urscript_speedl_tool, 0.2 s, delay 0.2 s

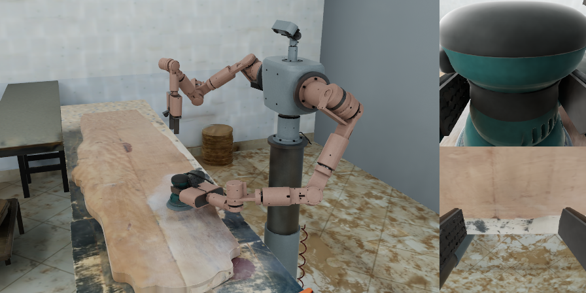R -235 684 2137, -4 100 -2, -35 0 94, 82. L -163 770 1626, -68 10 73, 73 0 68, 65. Camera 886, 0 34 94, 100 0 0

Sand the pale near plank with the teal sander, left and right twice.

speedl(in_tool([0.000, 0.000, 0.000, 0.00, 0.00, 0.00]), a=5) # right
rq_move(1) # right
speedl(in_tool([0.003, 0.031, 0.054, 0.00, 0.00, 0.00]), a=5) # left
rq_move(180) # left
